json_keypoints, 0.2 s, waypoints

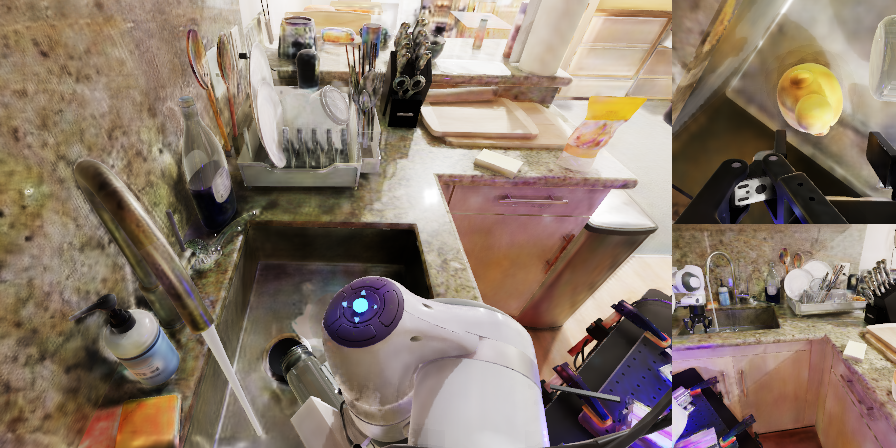R 288 455 105, -18 -15 -97, 98 -1 -18, 61. Camera 247 611 669, 59 -43 -68, -58 -82 2
{"arm": {"points": [310.1, 472.7, 221.7, 248.3, 455.0, 112.6, 327.9, 454.1, 97.7]}}

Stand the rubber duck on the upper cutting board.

{"arm": {"points": [305.1, 473.9, 205.6, 243.8, 451.5, 97.2, 321.8, 460.3, 81.0]}}
